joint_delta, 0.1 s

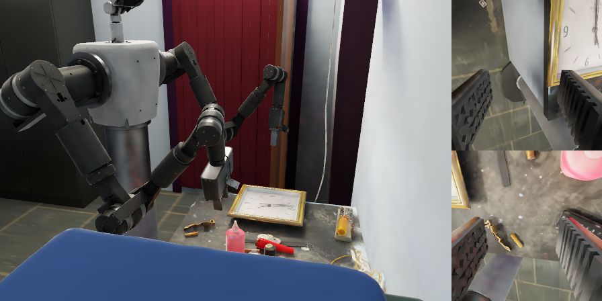R joints -60 91 92 -108 22 138 13, 469 -226 197, -4 28 -96, 3 -96 -28, 45. L joints -121 -101 95 -111 -16 138 -25, 498 334 198, 2 -31 -95, 4 -95 31, 46. Camera 799 -1082 685, -32 88 -34, 94 35 0

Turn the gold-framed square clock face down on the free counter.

R496510499511509484499498 L515514502499462481481498
